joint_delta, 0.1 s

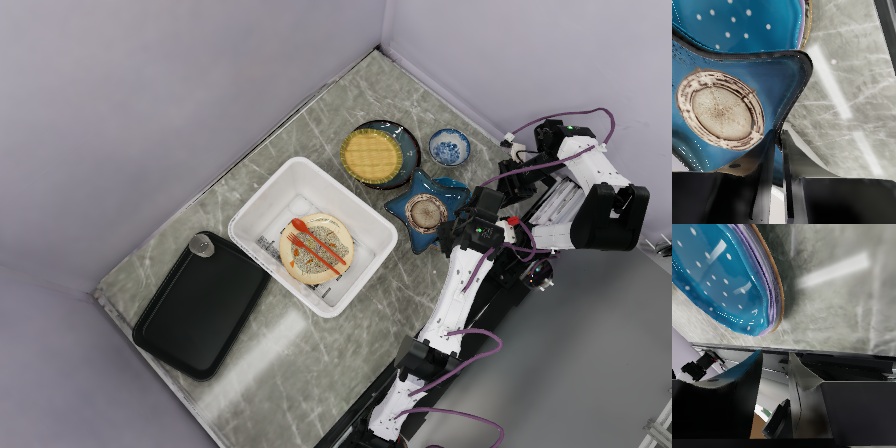R joints -50 77 46 -69 -31 -18, 142 -355 90, 31 45 -84, -49 -68 -54, 26. L joints -70 130 137 -80 2 57, 185 -136 177, 6 -29 -96, -79 58 -22, 8. Camera 188 232 1119, 21 -22 -95, -72 -69 0

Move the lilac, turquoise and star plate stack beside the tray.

R553482463563491580499 L529348425460482488492
